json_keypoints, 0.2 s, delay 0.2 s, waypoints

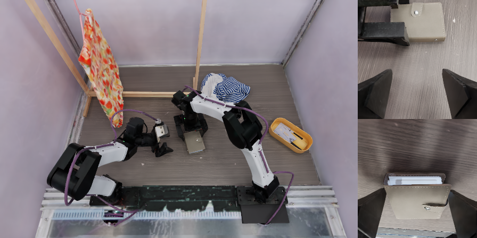R 279 -28 21, 0 -1 -100, 24 -97 1, 87. L 224 78 70, 22 -89 -41, -97 -24 0, 71. Camera -169 20 968, 50 1 -87, -1 -100 -2
{"right": {"points": [279.1, -27.0, 141.3, 266.1, 24.0, 20.9, 291.8, -79.7, 21.6]}, "left": {"points": [198.1, 184.3, 118.7, 180.0, 67.0, 69.9, 268.5, 88.5, 70.3]}}

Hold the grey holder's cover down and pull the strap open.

{"right": {"points": [278.2, -26.1, 154.2, 266.2, 25.1, 33.8, 291.0, -79.3, 34.7]}, "left": {"points": [198.1, 181.8, 118.7, 179.7, 64.8, 69.6, 267.7, 85.7, 70.0]}}
